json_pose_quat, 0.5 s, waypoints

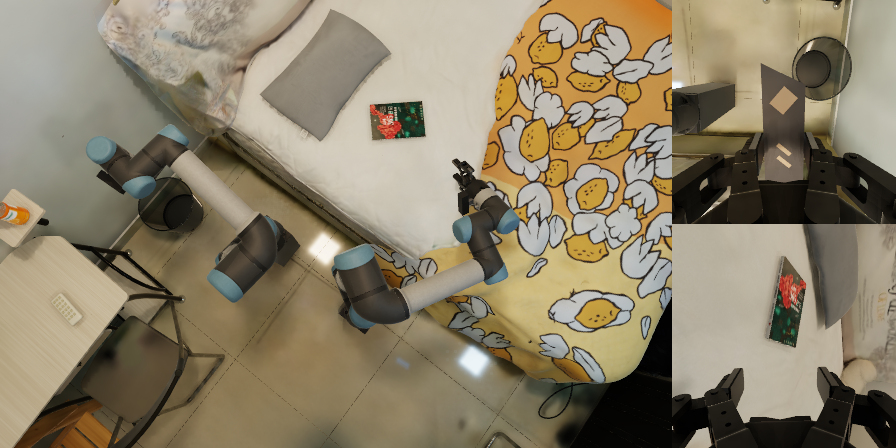R 587 -193 78, 36 76 -54, 23 48 84, 65. L -98 615 140, 0 0 -100, -6 100 0, 35. Camera -13 -123 1558, 12 10 -99, 61 -79 0
{"right": {"position": [0.587, -0.193, 0.078], "rotation": [0.107, 0.193, 0.855, 0.470], "gripper": 0.065}, "left": {"position": [-0.098, 0.615, 0.140], "rotation": [0.000, -0.031, 1.000, -0.002], "gripper": 0.035}}

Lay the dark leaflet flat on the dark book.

{"right": {"position": [0.529, -0.237, 0.114], "rotation": [0.139, 0.267, 0.846, 0.440], "gripper": 0.085}, "left": {"position": [0.116, 0.559, 0.149], "rotation": [0.000, 0.099, 0.995, -0.003], "gripper": 0.000}}
